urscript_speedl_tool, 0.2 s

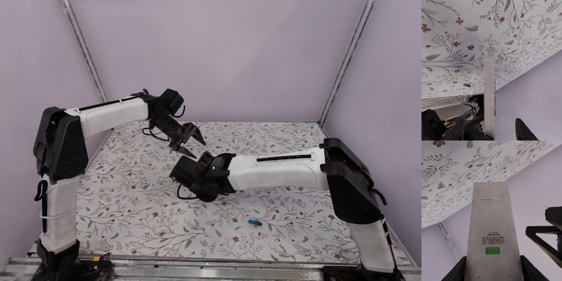R 8 483 470, 14 36 92, -83 -46 31, 54. L -54 484 523, 69 72 -9, 54 -42 73, 54. Camera 653, -1 65 76, 100 2 0

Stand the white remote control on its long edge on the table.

speedl(in_tool([0.000, 0.005, -0.003, -0.02, 0.01, -0.01]), a=5) # right
rq_move(170) # right
speedl(in_tool([0.002, 0.003, 0.050, 0.00, 0.00, 0.00]), a=5) # left
rq_move(105) # left
